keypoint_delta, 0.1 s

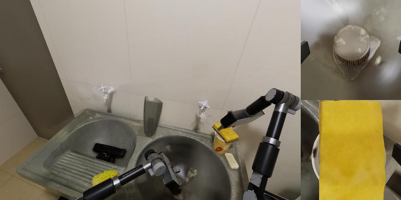R 395 538 536, -11 91 39, 96 0 28, 82. L 132 778 397, 46 88 12, 27 0 -96, 82. Base. Camera 704, 0 56 83, 100 0 0

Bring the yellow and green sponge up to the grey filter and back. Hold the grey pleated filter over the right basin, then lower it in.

R501474495 L488457496502500496500500505 B500500500
